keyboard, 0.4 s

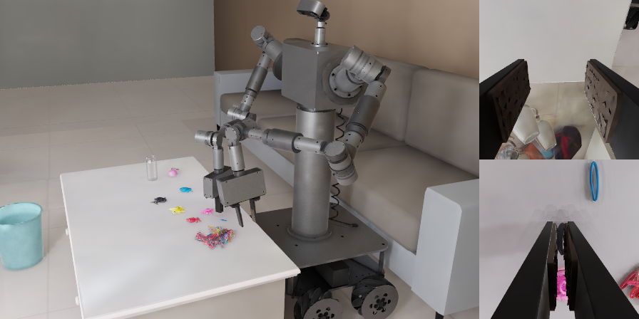R -82 865 1782, 1 100 0, -53 1 -85, 4. L 26 738 1435, 16 99 -6, 90 -13 41, 40. Camera 897, 0 34 94, 100 0 0

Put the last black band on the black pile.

R> r19 w1 x2 L> x1
